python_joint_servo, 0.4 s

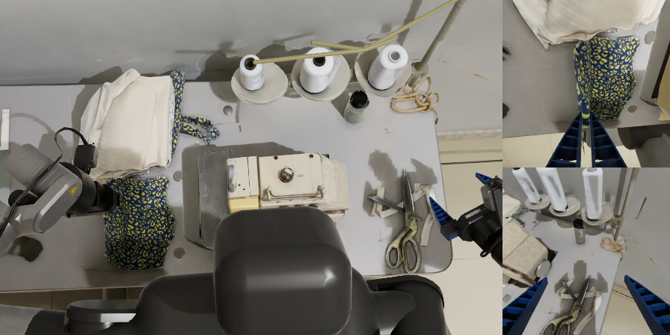R joints 34 -28 -53 -125 83 -72 38, 246 -406 245, 75 33 -58, 40 -92 0, 101. L joints -20 76 -30 -116 -104 -75 -129, 273 303 117, 0 -12 -99, 3 -99 12, 9. Camera 8 6 1421, 25 -2 -97, -6 -100 0
right.servo_j([0.601, -0.496, -0.928, -2.175, 1.449, -1.250, 0.660])
right.gripper.move(0.101)
left.servo_j([-0.358, 1.321, -0.528, -2.028, -1.821, -1.315, -2.254])
left.gripper.move(0.009)

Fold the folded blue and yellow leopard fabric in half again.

left.servo_j([-0.467, 1.229, -0.618, -2.078, -1.851, -1.323, -2.382])
left.gripper.move(0.000)
